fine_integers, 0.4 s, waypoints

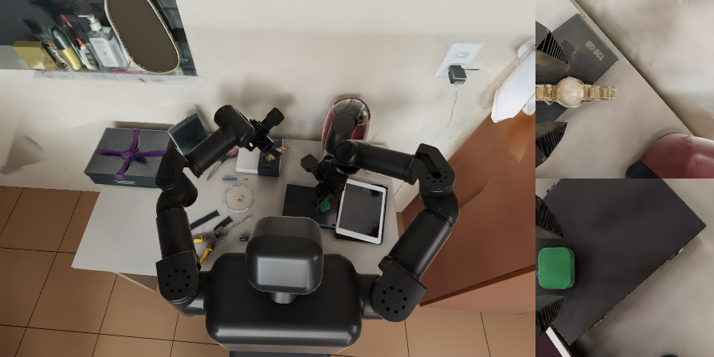R 385 -159 69, 0 0 -100, 64 -77 0, 59. L 605 32 105, 30 -36 -88, -77 -63 0, 59. Camera -119 14 1174, 48 3 -88, 3 -100 -2
38505,-15854,6912,29534,10708,-41,5889,60543,3192,10534,25863,-12238,6478,5948

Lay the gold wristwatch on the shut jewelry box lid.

38112,-18211,11287,29590,10867,593,5994,60978,2679,8919,25881,-12199,6401,5754
